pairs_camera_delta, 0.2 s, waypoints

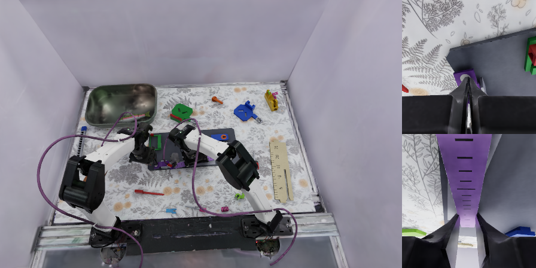R 17 116 1016, 18 47 86, -25 -82 51, 23. L -214 132 988, 0 47 88, 20 -87 46, 0. Camera 966, 1 -48 -88

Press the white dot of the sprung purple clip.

R: position x=-5 y=-16 z=+2 rotation rx=+1.9 ry=-3.1 rz=+1.6 grip=-23 | L: position x=-1 y=+6 z=+0 rotation rx=-1.3 ry=-0.1 rz=+0.2
